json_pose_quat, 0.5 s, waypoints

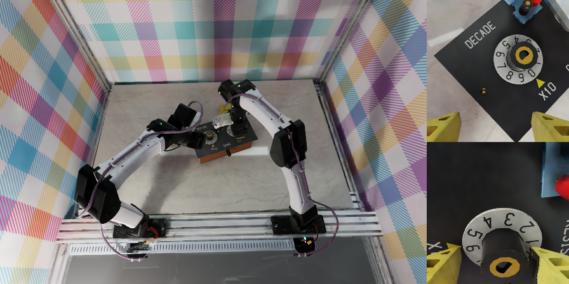R 378 -84 119, 3 -2 -100, 98 22 3, 56. L 306 90 168, 42 -28 -86, -41 -90 10, 55. Camera -162 21 959, 49 -1 -87, -2 -100 -1
{"right": {"position": [0.378, -0.084, 0.119], "rotation": [0.019, 0.625, 0.780, 0.001], "gripper": 0.056}, "left": {"position": [0.306, 0.090, 0.168], "rotation": [0.102, 0.946, -0.193, 0.240], "gripper": 0.055}}

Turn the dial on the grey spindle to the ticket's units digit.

{"right": {"position": [0.370, -0.107, 0.175], "rotation": [0.056, 0.707, 0.687, 0.159], "gripper": 0.057}, "left": {"position": [0.329, 0.061, 0.173], "rotation": [0.101, 0.983, -0.036, 0.149], "gripper": 0.056}}
